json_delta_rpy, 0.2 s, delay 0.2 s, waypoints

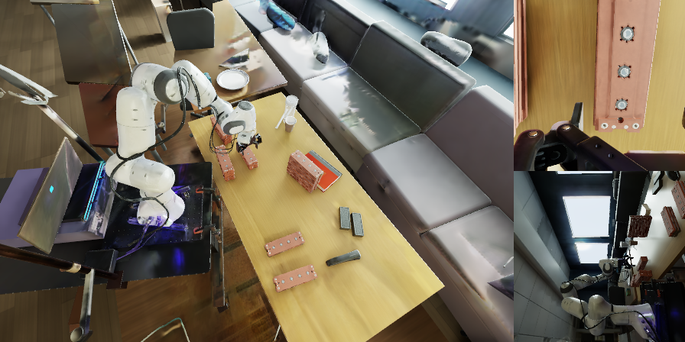R 422 331 111, 3 0 -100, 92 38 3, 89. Camera 379 -481 1173, 6 53 -84, 100 -10 1

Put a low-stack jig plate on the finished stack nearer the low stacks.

{"arm": {"position": {"x": -12.5, "y": 23.7, "z": -5.3}, "rotation": {"roll": -0.2, "pitch": 2.0, "yaw": -0.5}, "grip": 0.99}}
